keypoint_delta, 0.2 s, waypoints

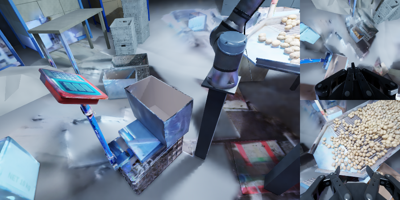R 1007 85 693, 25 88 40, 86 -1 -52, 88. L 3 106 912, -23 93 27, 57 -9 81, 0. Camera 503, -5 66 75, 100 8 0

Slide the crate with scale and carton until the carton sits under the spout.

L443510402484502483496502477
